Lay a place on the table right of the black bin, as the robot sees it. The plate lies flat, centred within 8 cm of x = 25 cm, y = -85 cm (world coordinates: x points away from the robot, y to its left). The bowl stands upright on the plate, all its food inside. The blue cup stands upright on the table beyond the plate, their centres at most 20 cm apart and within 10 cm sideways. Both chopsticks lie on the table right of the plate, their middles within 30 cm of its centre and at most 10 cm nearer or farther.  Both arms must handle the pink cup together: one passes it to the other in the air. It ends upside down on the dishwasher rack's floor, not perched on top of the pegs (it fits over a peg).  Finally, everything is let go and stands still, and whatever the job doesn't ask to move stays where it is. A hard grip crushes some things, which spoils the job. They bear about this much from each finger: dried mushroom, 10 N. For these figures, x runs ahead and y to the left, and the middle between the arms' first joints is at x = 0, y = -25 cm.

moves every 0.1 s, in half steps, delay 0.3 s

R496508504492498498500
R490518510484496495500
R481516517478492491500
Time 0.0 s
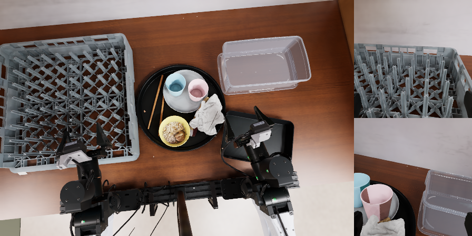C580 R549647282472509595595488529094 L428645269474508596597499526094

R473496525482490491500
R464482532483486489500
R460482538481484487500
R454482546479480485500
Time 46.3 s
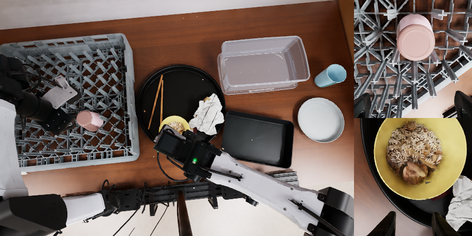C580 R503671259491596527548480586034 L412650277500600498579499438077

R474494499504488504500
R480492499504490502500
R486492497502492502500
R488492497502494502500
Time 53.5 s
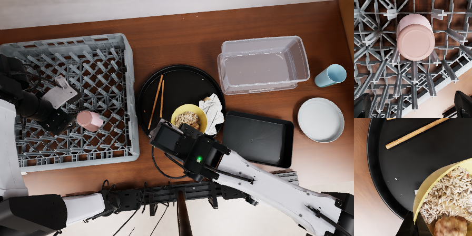C580 R503658265486594531551480584003 L412650277500600498579499438077

R667524524492548492500
R663526520490546492500
R659528516488542493500
R652530511486538495500
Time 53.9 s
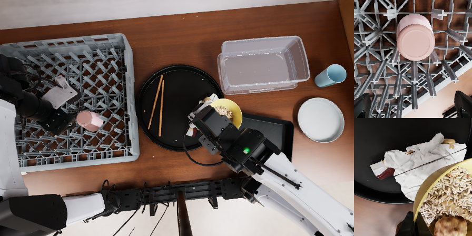C580 R530656272496593536575479563003 L412650277500600498579499438077

R648530509484538497500
R644530511484538499500
R643530519486538501500
R643524531490540504500
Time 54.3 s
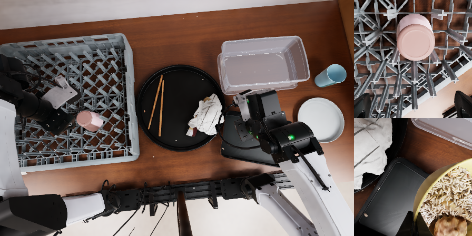C580 R560656278510593535591478534003 L412650277500600498579499438077

R646512539494542506500
R648510543498542506500
R650512543500544504500
R650512543500546504500
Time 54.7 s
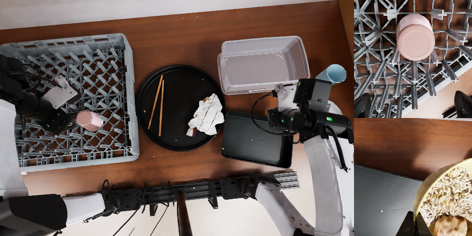C580 R587659282520595525597478505003 L412650277500600498579499438077

R640526535498550506500
R635538529496556508500
R600574511494558508500
R572602497490560508500
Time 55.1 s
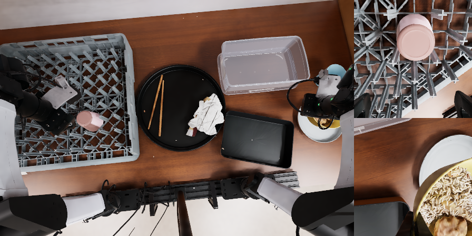C580 R615658289527594520595478477003 L412650277500600498579499438077

R536614494492552508500
R520612497496544504500
R508596494498530502500
R493592482492518506500
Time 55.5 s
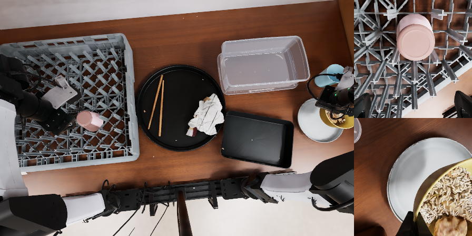C580 R632668293529595510585479452003 L412650277500600498579499438077

R489582481490510508500
R489572483492506506500
R489560483492504506500
R487552483492504506500
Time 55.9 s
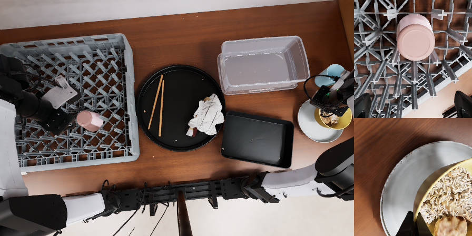C580 R636678295532594510577480440003 L412650277500600498579499438077

R487546481490504506500
R487544481490502506500
R485544479490502506500
R485544479490502508500
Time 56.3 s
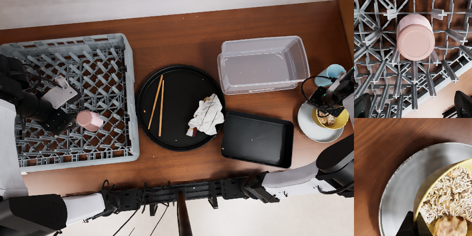C580 R637681296533594511576480439003 L412650277500600498579499438077

R483544479490502508500
R483542479490502508500
R487534483492502506500
R492518490494502504500
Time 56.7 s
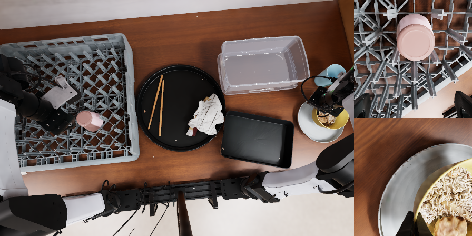C580 R637682296533594510576480439003 L412650277500600498579499438077

R498506498
hold
hold
hold
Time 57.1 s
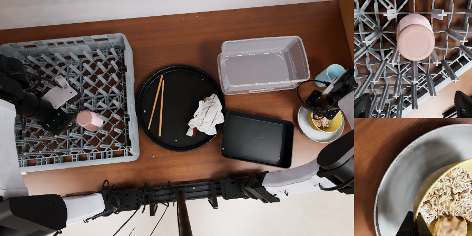C580 R635686293531595506576479439003 L412650277500600498579499438077

hold
R500498500500498500523
R500498500500498500523
R500498500500498500512
hold
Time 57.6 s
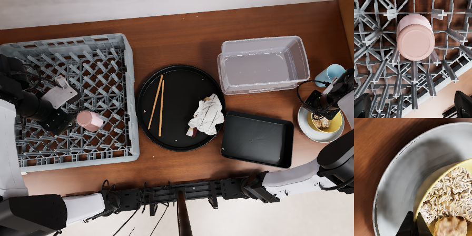C580 R635687293531595506576479438008 L412650277500600498579499438077

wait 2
R500470504504500498500
R502442506508500494500
R494410506512498493500
R488382509516496491500
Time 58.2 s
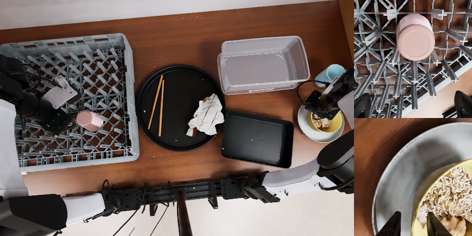C580 R635687293531595506576479438025 L412650277500600498579499438077

R454370508516492493500
R422374506514490497500
R384408506512488503540
R365440508510490504540
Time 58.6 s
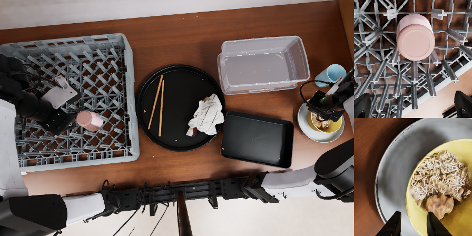C580 R633680290530595504576479439025 L412650277500600498579499438077

R349474509508492508520
R344496506506494508500
R345500509508496508500
R345498509510498506500
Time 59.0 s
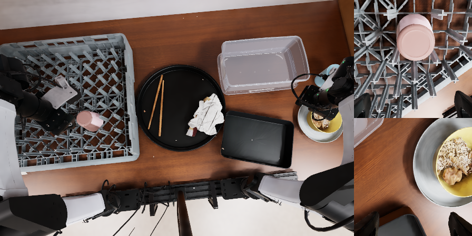C580 R613663291529595510583481447065 L412650277500600498579499438077

R348496507510500506500
R349498507508500506500
R352500505506502506500
R351500507506502506500
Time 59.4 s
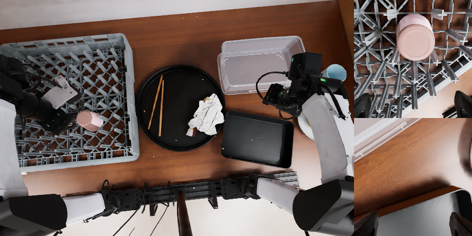C580 R585664294523596514589484457066 L412650277500600498579499438077

R351500513506500506500
R349498519508500506500
R349496521508500506500
R347496521508500508500
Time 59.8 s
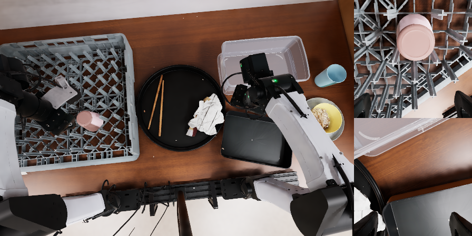C580 R558664294520597516593487465066 L412650277500600498579499438077

R347498521508498508500
R347498519508496508500
R349510513504496506500
R351520509502494504500
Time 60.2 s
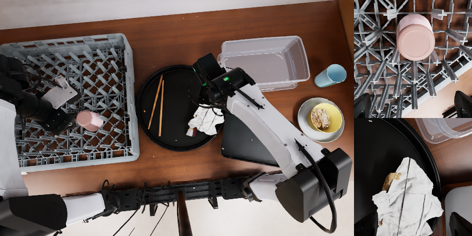C580 R535665297516597519595490471066 L412650277500600498579499438077

R359538507502492504500
R363550507502492504500
R386554506502494504500
R402552507504494506500
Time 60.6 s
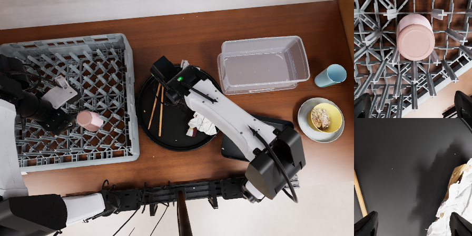C580 R505668300511597522598493479066 L412650277500600498579499438077

R428538509506496506500
R443526509506498506500
R460514508504500506500
R470508509504500506500
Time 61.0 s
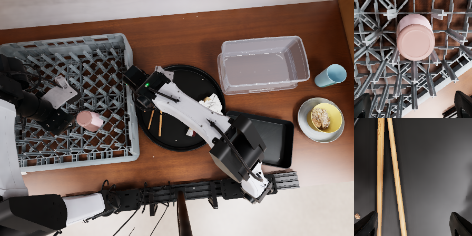C580 R489677300510597522599493485066 L412650277500600498579499438077

R478504505504502506500
R482502503504502506500
R484502501
R486502501
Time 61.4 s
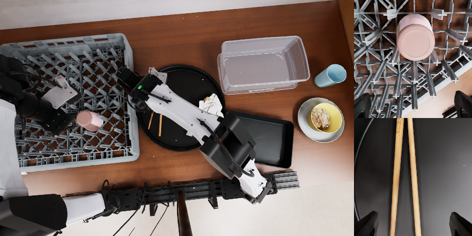C580 R483680301508597523599495487066 L412650277500600498579499438077

R488502499
R488502499
R490502500
R494502500
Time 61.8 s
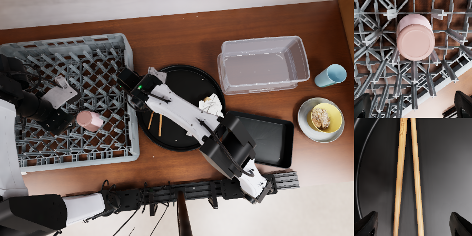C580 R482680301507597524599496487066 L412650277500600498579499438077

R496502502
hold
hold
hold
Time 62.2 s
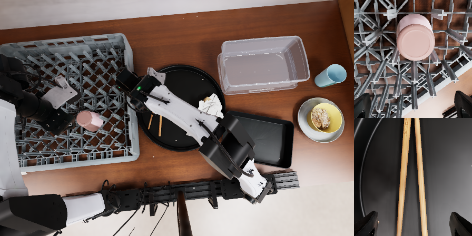C580 R481681301506597524599497486066 L412650277500600498579499438077

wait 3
R506526494496500496500
R513550489494500494500
R512566491496500494500
R515570489496500494500
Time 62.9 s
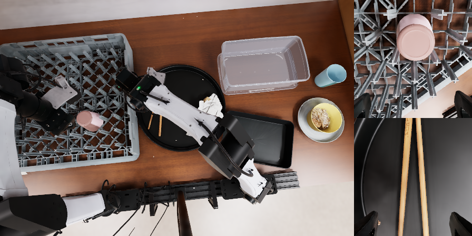C580 R481681301506597525599498486066 L412650277500600498579499438077

R513560489496500494500
R513548489496500496500
R512534491
R512526491
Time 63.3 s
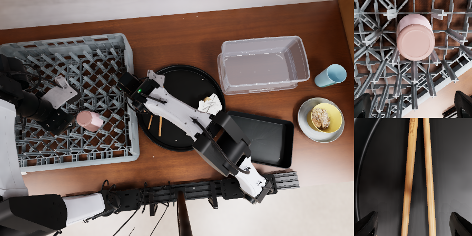C580 R480688302505597525599499486066 L412650277500600498579499438077

R512522491
R512518491
R512514491
R510512490
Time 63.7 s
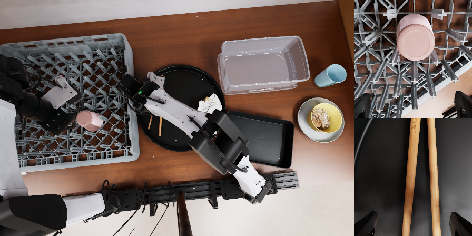C580 R479692302505597526599499486066 L412650277500600498579499438077

R510510490
R512512491
R510512490
R508508494
R504502496
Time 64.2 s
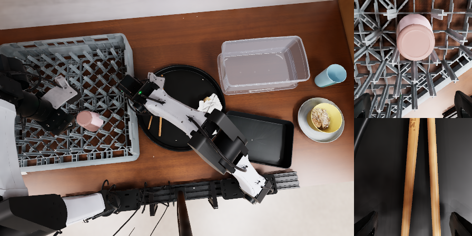C580 R480693302505597525599498486066 L412650277500600498579499438077

R502502498
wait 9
R502502498500500500460
R502502498500500500460
R504500498500500500464
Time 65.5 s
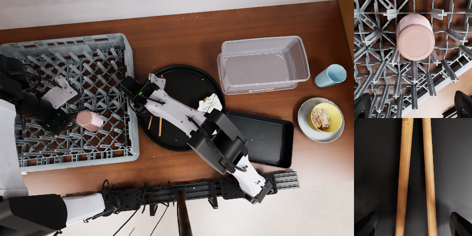C580 R480694301506597524599497486066 L412650277500600498579499438077

R504500498500500500482
R504500498500500500492
hold
hold
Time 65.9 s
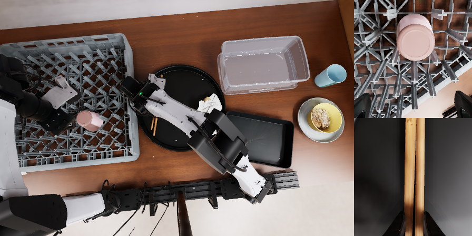C580 R480694301506597525599497486015 L412650277500600498579499438077

hold
R502500498500500500506
hold
R496472506502500504500
R487446511506500506500
R485406513508500508500
R483366517509500512500
R501346518511504515500
R527338513511508515500
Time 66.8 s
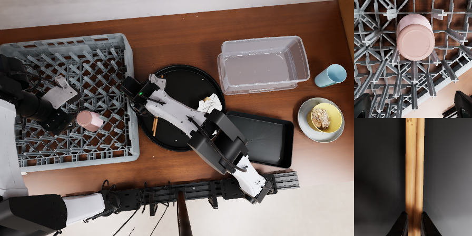C580 R482693300508597523599495486013 L412650277500600498579499438077

R543360512511510513500
R553386519511514513500
R549420516510514510500
R544442510506510506500
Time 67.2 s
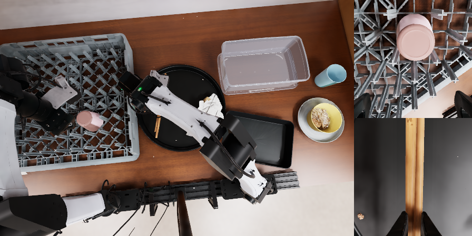C580 R486679298511597521599492485013 L412650277500600498579499438077

R526454509506506506500
R516456509508506506500
R508456510508504508500
R506456510508504508500
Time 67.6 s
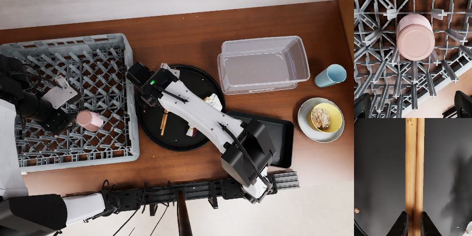C580 R493671299511597521598494480013 L412650277500600498579499438077

R506456510510504508500
R503456512510502508500
R503456512510502508500
R503456512508502508500
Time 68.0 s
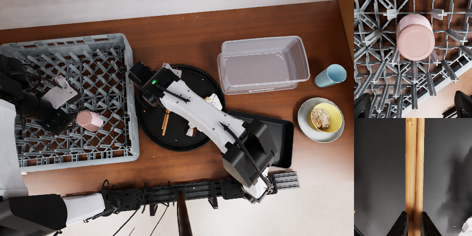C580 R494670299511597520598493479013 L412650277500600498579499438077

R502462510508502506500
R500476508506502504500
R496488506
R496494506
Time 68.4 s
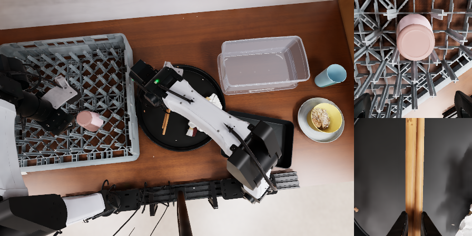C580 R495667299509597522598496478013 L412650277500600498579499438077

R496494506
R498496506
hold
hold
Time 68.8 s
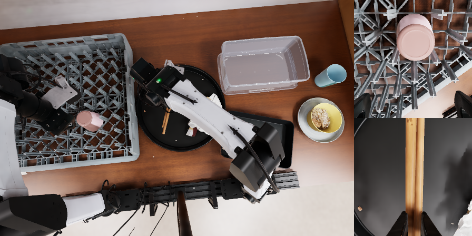C580 R495665300508597523598497478013 L412650277500600498579499438077

hold
R530496495500496496500
R561490489498492494500
R611486481496490490500
R639484479496486490500
R653494479498482490500
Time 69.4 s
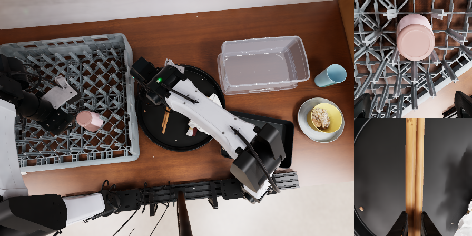C580 R497664300508597524597497478013 L412650277500600498579499438077

R655504479499478488500
R655512477497476486500
R653518479495474486500
R651518479495474488500
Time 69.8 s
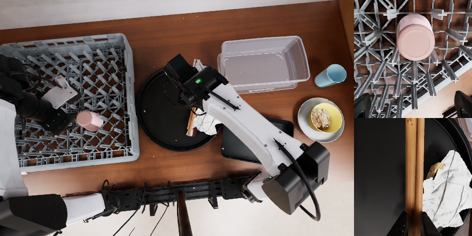C580 R520660297511597524597494478013 L412650277500600498579499438077

R649520477493472488500
R645520475492470490500
R641522477490468492500
R639524477490466492500
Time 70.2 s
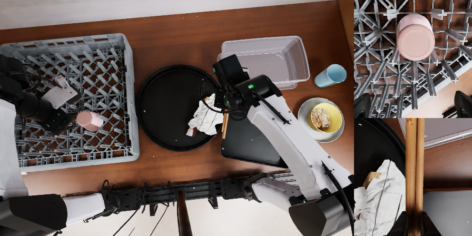C580 R548660295515596525598489481013 L412650277500600498579499438077

R635524477490464494500
R635524477490464496500
R633524480490464496500
R633526482492464498500
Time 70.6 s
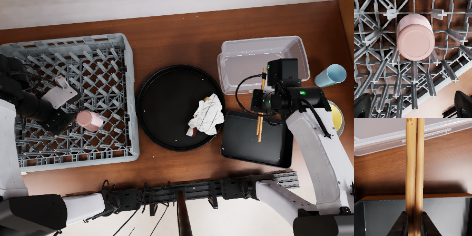C580 R576660293520595525597483484013 L412650277500600498579499438077

R631528488492464498500
R636526497494464498500
R640516505500466498500
R644516507500468496500
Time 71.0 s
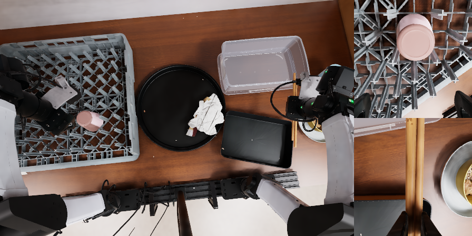C580 R600660289524594524597478488013 L412650277500600498579499438077

R644516507502468496500
R646518507502468496500
R648518507502470496500
R648524507502472496500
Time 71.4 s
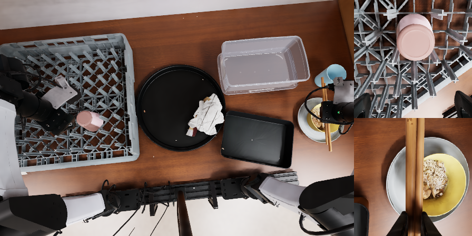C580 R631661285527594523596474495013 L412650277500600498579499438077

R644530505502472496500
R616562500500476502500
R588592498498478510500
R552624509497482514500
